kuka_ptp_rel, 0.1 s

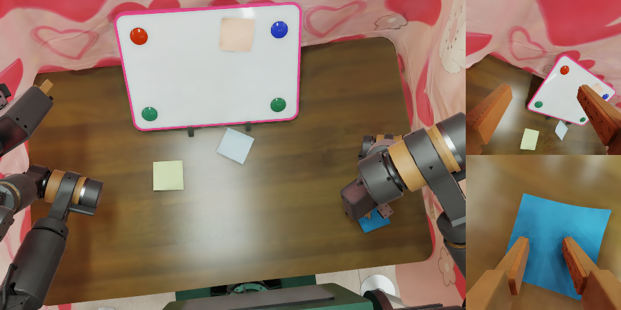R joints 21 117 71 104 29 42 135, 217 -329 17, -44 -24 -87, -49 87 0, 26. L joints -143 -99 111 -139 -6 143 -58, 480 346 372, 73 -19 -65, 21 -84 49, 53. Camera 199 24 1132, 17 -2 -98, -11 -99 0

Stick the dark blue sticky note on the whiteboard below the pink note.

R: PTP_REL {A1 0.19, A2 0.47, A3 0.15, A4 0.31, A5 0.29, A6 0.11, A7 0.80}
R: GRIP(26.0)
L: GRIP(52.0)
